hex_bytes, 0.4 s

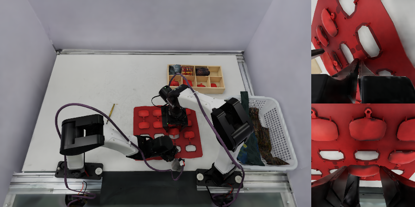R 97 894 386, -1 100 0, 100 1 7, 53. L 81 927 329, 65 70 30, -43 66 -61, 0. Camera 944, 1 86 51, 100 -1 0

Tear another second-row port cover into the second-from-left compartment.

7FB80879C80E81580481580B7EF7FE811809800FFF
